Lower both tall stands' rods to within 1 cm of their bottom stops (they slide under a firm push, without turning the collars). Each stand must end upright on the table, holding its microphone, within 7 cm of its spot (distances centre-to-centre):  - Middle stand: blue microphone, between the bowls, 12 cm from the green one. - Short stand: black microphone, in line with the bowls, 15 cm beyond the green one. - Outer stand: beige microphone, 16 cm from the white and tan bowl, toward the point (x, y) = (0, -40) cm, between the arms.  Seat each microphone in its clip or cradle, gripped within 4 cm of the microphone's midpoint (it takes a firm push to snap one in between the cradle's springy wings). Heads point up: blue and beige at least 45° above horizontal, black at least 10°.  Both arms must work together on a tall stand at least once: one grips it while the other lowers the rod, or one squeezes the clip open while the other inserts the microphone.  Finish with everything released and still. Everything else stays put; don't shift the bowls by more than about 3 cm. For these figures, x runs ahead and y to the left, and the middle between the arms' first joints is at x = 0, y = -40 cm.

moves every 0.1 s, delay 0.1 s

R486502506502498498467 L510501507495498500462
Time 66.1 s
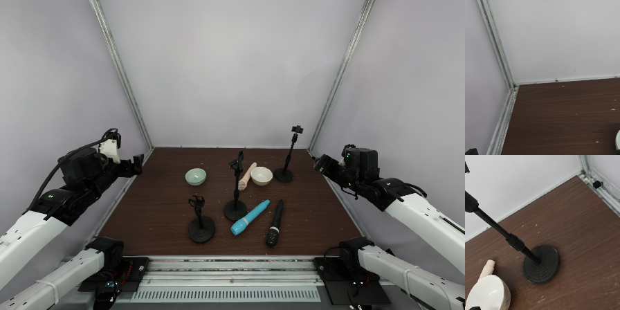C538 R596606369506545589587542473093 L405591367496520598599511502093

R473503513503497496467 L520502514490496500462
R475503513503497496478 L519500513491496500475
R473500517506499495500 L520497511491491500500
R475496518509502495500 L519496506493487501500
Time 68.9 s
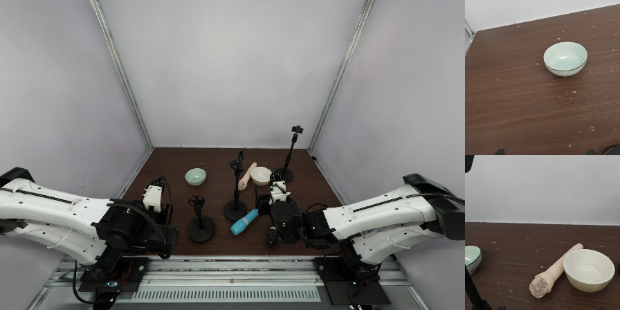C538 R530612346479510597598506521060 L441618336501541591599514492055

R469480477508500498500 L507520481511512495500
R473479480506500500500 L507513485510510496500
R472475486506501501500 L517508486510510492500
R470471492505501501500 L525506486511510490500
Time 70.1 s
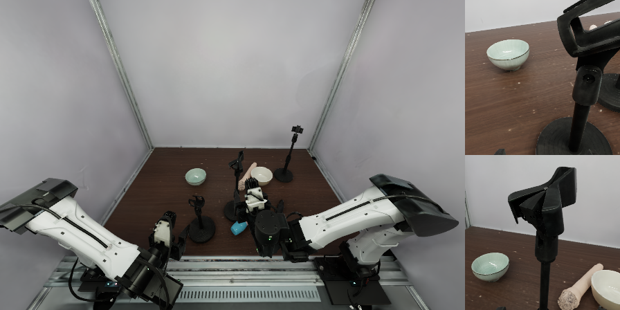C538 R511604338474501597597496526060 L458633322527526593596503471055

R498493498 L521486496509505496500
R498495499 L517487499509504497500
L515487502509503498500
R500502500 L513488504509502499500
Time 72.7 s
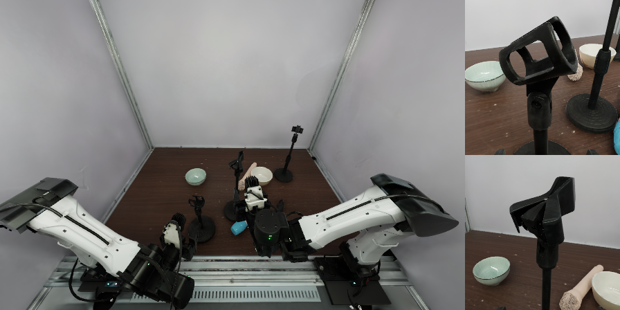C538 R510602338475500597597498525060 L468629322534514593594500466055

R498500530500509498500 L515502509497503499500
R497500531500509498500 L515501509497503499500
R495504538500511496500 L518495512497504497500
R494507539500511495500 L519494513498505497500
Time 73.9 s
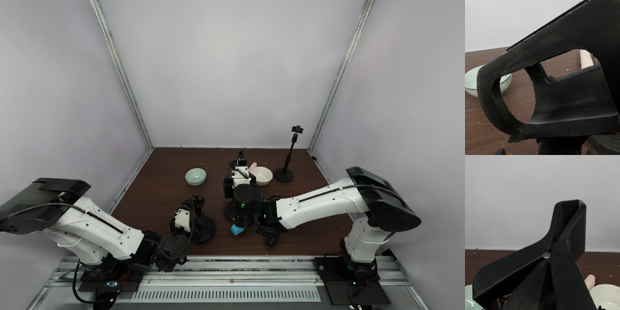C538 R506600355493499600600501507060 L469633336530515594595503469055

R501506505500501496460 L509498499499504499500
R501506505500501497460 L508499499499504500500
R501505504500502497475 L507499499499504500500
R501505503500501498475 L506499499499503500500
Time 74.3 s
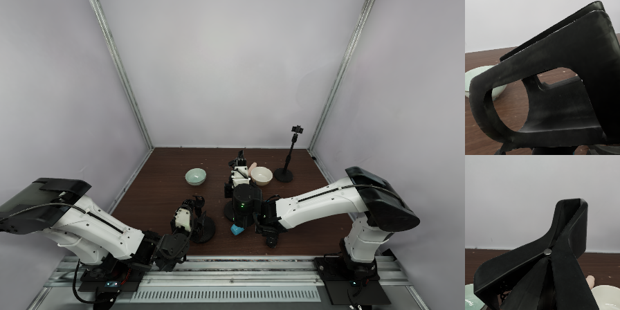C538 R506600356493499600600500507025 L470633336532515594595502467055

R501505502499501498475 L504499500
R502514502499501493490 L503499500500501499460
R502523501498501488490 L502499500500500499460
R502538501497501480490 L501499500500500499460
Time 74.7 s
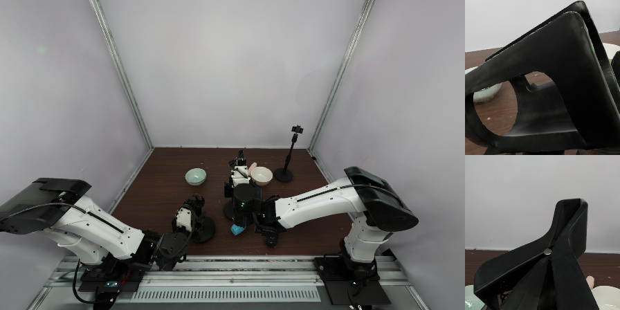C538 R506600356494499600600500506025 L471633336534515593594502465033

R503552501495501473490 L500500500500500500476
R505566500495501471490 L500500500500500500476
R506580500495501469490 L500500500500500500476
R506578500495500469490
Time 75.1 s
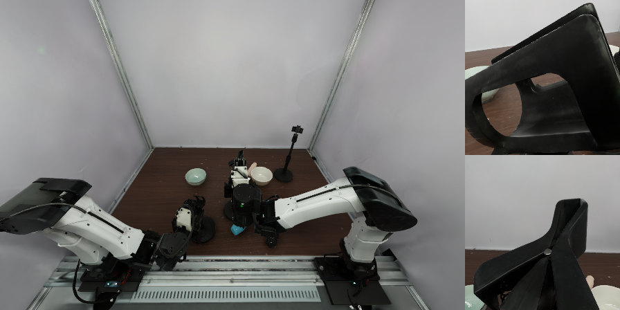C538 R505601356494499600600500506025 L472632336534515593594501465024

R508571500495500469490
R509564499495500469490
R511571499495500469490
R513584499495500468490
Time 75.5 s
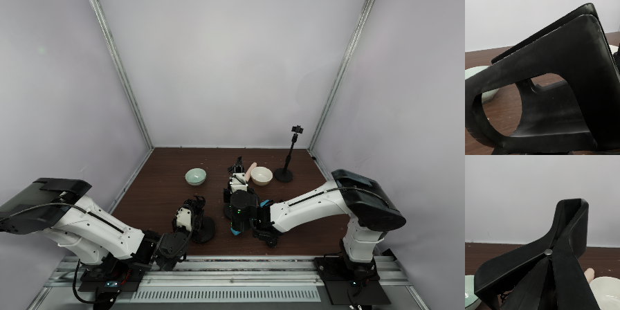C538 R505608357494500600600499506025 L472632336534515593594501465024

R512582499495500468490
R512572499495500469490
R513566499495500469490
R516570498495500468490
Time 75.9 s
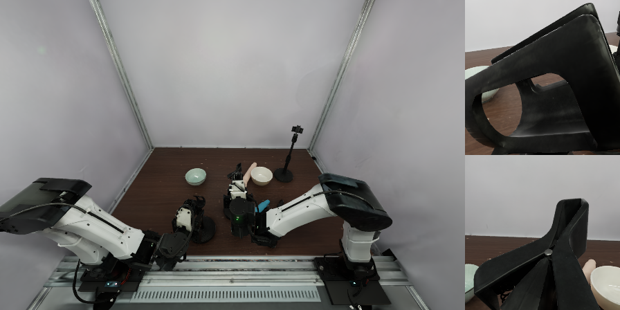C538 R505616357494500600600498506025 L472632336534515593594501465024

R517581497495500467490
R516579498495500466490
R516569498495500466490
R500500500500500500490
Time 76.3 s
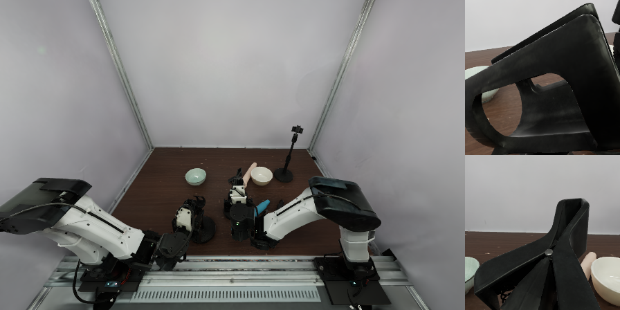C538 R505622357495500600600499505025 L472632336534515593594501465024

R500500500500500500490
hold
R500502500
R496493506
R492484513
R487475519
R485466521
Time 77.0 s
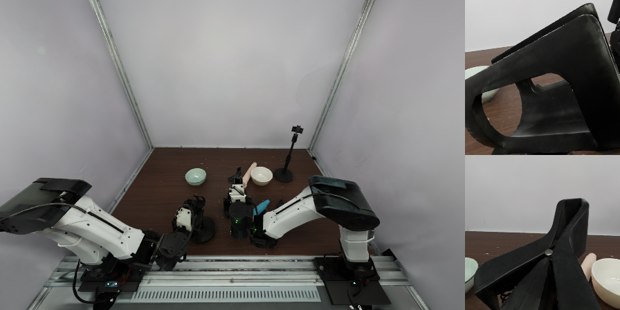C538 R505622359496500600600497504025 L472632336534515593594501465024

R484455519501497502490
R483444517501495505490
R484438514502493508490
R486431518502493511490 L501493502
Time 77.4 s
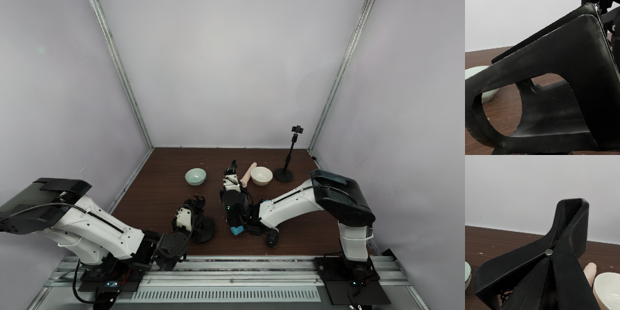C538 R501620366495504600599487506025 L472632336534515593594501465024

R489425522503492513490 L502487504
R494428515504494515490 L503487504
R495423517504494516490 L504480506
R497430508505495516490 L503481504
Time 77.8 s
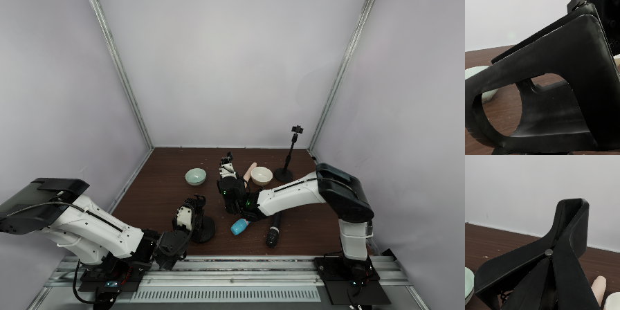C538 R498615374490507599598484511025 L472632336535517592593502464024

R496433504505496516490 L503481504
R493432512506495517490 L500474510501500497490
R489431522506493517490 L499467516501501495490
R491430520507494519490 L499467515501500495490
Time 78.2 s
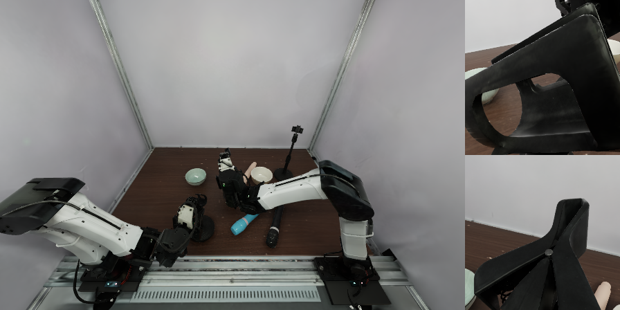C538 R495613378485510598597482516025 L472631338536519592593506463024

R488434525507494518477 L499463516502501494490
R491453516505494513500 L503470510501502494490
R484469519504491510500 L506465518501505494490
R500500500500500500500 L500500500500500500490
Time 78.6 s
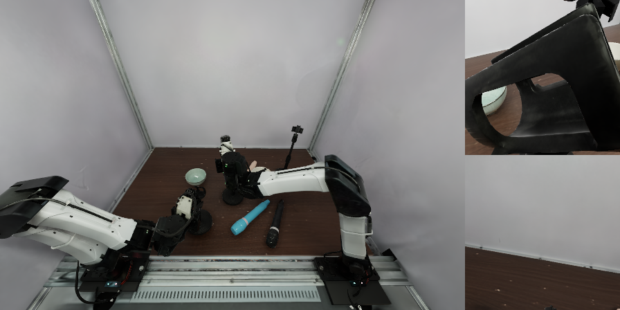C538 R493600387482504598598493519000 L470628343536520591592508462024

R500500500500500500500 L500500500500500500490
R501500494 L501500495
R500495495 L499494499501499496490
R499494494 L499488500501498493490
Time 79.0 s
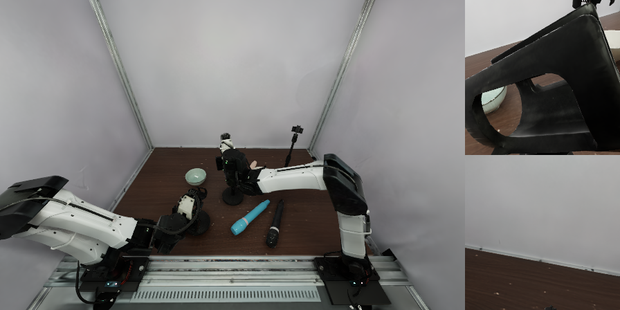C538 R493600390481505598598492519000 L470631343537524590590514460024

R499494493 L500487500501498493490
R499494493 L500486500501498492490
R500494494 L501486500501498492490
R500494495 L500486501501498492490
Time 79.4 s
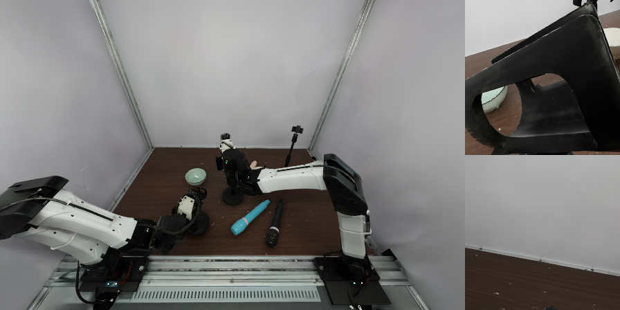C538 R493600390481505598598492519000 L470631343536524590590514460024

R500494495 L500487501501498493490
R500494496 L500488502502498494490
R501495497 L500491501502498495490
R502495499 L500493502501498497490
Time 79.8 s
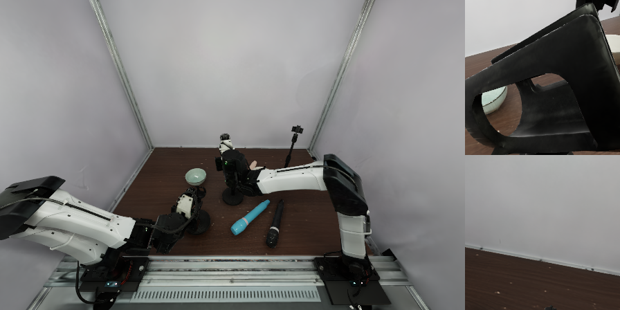C538 R493600389481505598598492519000 L470629343537522590591510460024

R502494500 L500496501
R502493500
R501493500
R501493500 L502499500
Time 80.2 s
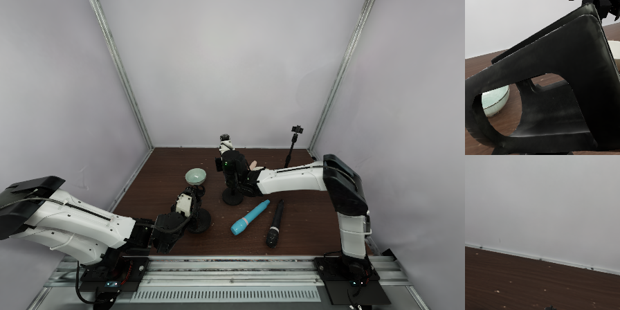C538 R493601389481505598598492519000 L469628344536521591592509462024

R501494500 L502499500
R501496500 L502499500
L502499500
hold
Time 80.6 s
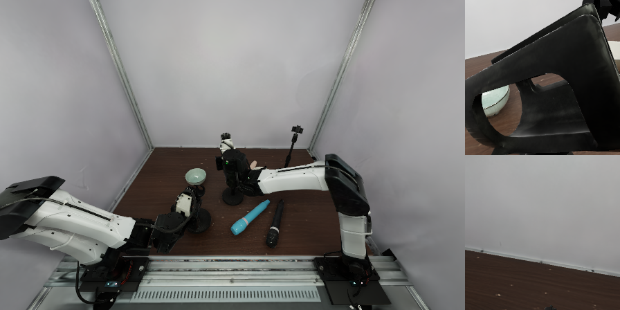C538 R493599389481504598598493519000 L469628344536521591592508462024

hold
hold
L500502499
hold
